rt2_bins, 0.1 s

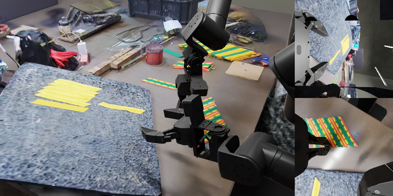R 339 44 27, 0 -1 -100, 80 60 -1, 9. L 372 245 135, 95 -12 -28, -13 -99 -3, 108. Camera 6 847 701, 44 -70 -56, -85 -53 0

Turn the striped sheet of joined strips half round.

0 122 131 128 129 129 143 255 128 128 128 128 128 128 0
